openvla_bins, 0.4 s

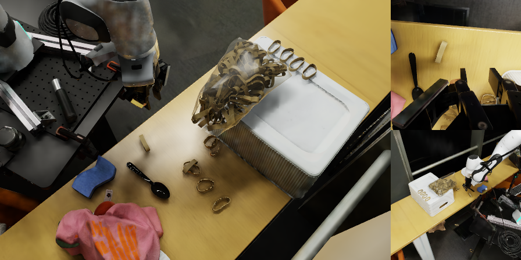R -113 -77 879, 4 49 87, 65 -68 35, 35. Camera 900, 1 -45 -89

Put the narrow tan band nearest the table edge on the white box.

110 161 147 127 144 160 99
